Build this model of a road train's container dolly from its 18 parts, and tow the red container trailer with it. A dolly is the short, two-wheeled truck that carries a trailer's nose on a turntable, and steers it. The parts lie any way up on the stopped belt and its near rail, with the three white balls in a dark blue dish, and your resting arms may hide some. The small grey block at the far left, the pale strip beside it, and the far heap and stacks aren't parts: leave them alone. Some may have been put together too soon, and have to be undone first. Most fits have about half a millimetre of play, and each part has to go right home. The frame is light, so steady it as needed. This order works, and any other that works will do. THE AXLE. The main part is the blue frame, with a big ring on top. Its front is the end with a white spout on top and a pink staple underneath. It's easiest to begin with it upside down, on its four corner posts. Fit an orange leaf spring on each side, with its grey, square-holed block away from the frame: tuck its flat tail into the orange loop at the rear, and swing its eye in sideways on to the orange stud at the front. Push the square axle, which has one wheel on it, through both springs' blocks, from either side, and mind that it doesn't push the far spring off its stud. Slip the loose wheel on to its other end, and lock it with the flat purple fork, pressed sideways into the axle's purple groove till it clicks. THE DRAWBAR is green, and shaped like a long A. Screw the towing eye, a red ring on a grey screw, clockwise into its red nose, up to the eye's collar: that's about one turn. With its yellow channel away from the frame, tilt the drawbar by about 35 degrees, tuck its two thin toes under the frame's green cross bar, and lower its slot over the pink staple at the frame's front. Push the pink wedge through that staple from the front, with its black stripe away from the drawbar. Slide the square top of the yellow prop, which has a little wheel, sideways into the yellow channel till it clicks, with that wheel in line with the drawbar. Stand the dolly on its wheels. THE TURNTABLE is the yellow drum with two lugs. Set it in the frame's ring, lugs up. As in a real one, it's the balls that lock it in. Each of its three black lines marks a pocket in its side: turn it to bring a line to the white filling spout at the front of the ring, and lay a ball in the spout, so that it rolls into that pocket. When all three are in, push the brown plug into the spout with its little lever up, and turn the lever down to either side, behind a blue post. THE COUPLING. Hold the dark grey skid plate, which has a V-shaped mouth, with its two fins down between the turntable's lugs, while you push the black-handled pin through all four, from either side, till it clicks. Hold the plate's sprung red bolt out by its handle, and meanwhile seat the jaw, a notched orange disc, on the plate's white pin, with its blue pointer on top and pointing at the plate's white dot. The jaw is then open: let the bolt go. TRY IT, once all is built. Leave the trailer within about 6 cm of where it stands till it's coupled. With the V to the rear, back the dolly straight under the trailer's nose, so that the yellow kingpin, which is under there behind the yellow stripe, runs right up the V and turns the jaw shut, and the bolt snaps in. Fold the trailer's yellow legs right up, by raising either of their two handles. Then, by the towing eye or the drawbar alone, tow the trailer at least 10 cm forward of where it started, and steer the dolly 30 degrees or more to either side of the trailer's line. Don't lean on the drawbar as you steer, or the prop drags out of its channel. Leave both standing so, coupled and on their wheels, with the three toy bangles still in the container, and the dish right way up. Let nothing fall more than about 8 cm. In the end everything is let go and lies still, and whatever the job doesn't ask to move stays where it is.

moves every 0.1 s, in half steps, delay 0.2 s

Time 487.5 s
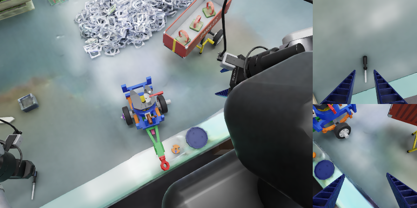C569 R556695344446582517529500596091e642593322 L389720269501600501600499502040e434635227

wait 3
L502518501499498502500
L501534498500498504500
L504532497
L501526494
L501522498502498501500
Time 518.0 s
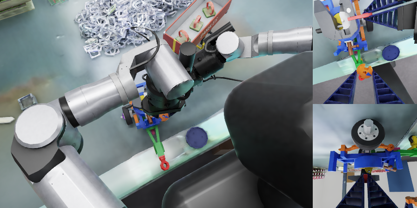C569 R503700335427563473532497405008e612627337 L505685311501600499598499522033e453609276

L481498529500462500490
L481498529500462500490
L484500528500462500490
L485500526498462499490
L485500526498462499490
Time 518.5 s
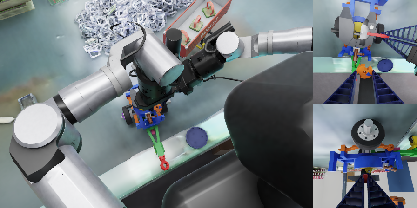C569 R503700335427563473532497405008e612627337 L500685318500600499584500555033e453608277

L485502526500460500490
L485504526500462500490
L485504526500464500490
L485504526500462500490
L486504524500462500490
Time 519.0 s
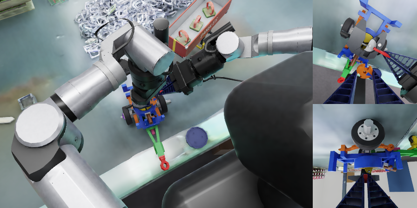C569 R503700335427563473532497405008e612627337 L496686324501600499560501580033e453609277

L486506524498462499490
L489506521498462499490
L491506518500462500490
L493506514500462500490
L493508514500462500490
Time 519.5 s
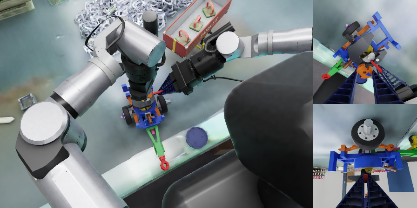C569 R503700335427563473532497405008e612627337 L492687330501600498528501596033e454610278

L495514509500476500490
L498516504500490500490
L500516500
L499514502500496500490
L499514502
